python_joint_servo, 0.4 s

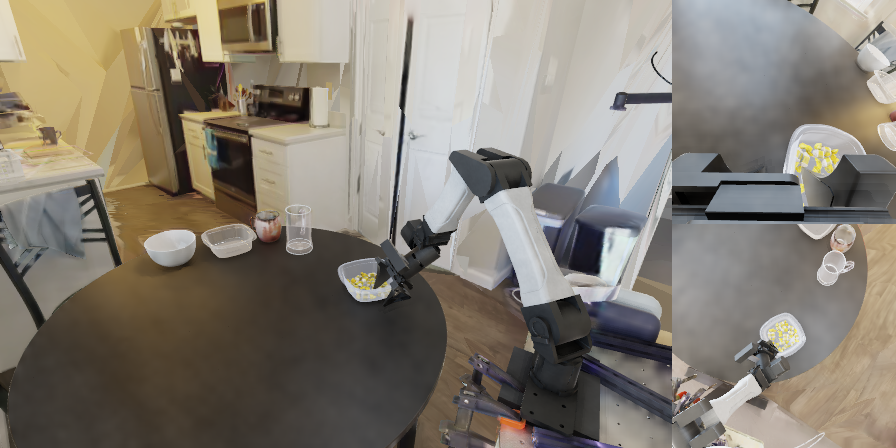R joints -36 133 72 -12 -47 -97, 411 -184 35, 60 47 -65, 79 -48 37, 55. Camera 52 578 625, 51 -76 -41, -83 -56 0
arm.servo_j([-0.634, 2.321, 1.252, -0.202, -0.829, -1.686])
arm.gripper.move(0.055)

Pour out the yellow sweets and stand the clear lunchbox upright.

arm.servo_j([-0.630, 2.329, 1.262, -0.182, -0.805, -1.658])
arm.gripper.move(0.000)
